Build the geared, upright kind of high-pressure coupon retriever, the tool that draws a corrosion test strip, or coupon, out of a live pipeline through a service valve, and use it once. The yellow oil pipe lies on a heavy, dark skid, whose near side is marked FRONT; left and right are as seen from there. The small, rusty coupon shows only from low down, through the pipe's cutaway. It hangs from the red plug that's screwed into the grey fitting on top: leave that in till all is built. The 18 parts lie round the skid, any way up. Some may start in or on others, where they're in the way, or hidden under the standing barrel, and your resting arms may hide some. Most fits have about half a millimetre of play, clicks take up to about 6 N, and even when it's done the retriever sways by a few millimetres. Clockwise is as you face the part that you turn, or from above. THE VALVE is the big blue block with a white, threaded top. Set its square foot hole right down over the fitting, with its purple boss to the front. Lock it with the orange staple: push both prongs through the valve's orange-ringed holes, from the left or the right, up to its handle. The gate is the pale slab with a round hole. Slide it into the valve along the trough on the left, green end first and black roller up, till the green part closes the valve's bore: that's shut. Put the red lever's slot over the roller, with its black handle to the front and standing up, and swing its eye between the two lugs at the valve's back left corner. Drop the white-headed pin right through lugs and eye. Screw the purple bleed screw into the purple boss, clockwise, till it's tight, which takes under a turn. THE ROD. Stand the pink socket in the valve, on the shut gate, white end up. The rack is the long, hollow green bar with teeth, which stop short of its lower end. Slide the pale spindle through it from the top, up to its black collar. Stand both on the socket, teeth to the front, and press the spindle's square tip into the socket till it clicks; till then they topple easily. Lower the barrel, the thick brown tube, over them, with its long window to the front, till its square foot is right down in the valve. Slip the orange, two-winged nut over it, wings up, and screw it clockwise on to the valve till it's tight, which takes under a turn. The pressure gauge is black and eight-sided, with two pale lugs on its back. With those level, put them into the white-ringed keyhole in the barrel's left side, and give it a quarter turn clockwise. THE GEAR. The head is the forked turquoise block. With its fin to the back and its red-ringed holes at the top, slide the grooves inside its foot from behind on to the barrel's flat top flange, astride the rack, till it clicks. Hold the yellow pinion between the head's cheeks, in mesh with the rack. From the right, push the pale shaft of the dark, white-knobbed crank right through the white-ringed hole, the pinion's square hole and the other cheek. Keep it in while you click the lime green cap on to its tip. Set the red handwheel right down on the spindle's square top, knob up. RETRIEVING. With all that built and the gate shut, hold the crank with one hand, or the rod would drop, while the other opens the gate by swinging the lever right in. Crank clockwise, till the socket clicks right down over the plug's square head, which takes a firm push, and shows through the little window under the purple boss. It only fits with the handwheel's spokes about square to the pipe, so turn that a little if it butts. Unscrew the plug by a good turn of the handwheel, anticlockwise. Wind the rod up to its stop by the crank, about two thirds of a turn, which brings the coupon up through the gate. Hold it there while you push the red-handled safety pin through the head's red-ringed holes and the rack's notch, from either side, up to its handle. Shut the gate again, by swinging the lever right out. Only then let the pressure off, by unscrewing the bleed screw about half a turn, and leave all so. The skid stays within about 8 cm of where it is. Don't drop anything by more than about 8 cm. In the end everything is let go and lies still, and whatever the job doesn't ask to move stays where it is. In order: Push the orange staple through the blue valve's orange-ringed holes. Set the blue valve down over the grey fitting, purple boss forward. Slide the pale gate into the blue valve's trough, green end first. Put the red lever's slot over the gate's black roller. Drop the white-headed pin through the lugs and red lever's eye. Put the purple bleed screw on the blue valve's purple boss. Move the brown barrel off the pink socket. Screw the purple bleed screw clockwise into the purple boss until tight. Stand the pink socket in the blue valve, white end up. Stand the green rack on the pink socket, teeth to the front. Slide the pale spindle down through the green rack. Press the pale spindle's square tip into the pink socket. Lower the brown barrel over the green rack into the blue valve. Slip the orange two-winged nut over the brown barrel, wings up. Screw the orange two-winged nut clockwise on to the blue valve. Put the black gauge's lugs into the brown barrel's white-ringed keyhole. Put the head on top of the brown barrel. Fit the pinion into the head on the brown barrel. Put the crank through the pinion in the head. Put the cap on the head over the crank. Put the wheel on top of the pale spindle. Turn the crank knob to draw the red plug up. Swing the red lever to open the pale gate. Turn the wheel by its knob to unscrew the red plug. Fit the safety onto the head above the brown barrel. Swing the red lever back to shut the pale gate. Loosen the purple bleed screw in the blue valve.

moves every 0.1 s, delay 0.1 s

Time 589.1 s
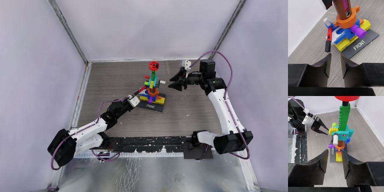C560 R527659360406523525525497597039 L479703361564525573560542432030

L503506494525481529505
L505503494527481529500
L508496494529482528500
L511487495531483526500
L516479498531484523500
